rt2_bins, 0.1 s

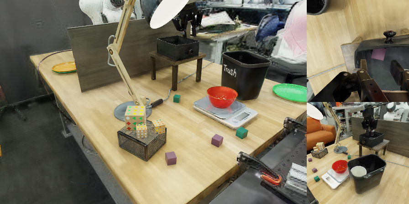R 665 -123 240, -5 -18 -98, 24 95 -19, 42. Camera 27 563 433, 70 -52 -49, -61 -79 -2

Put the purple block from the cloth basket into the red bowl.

0 128 128 128 128 128 128 133
